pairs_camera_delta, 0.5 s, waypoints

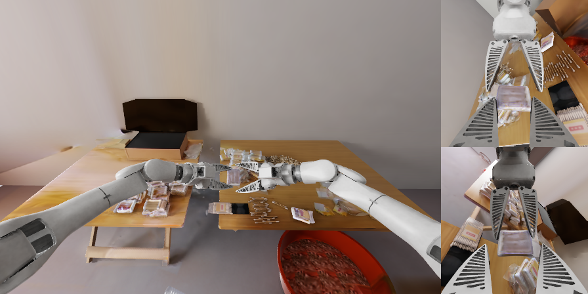R 80 135 777, -76 17 62, 1 -96 27, 103. L 38 134 778, 77 17 62, 0 96 -27, 69. Base. Camera 634, 0 -87 -50

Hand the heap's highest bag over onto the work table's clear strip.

R: position x=-1 y=-2 z=+1 rotation rx=+0.0 ry=+0.0 rz=-0.1 grip=-55 | L: grip=-21 | base forward=+0 left=+0 turn_left=+0.0
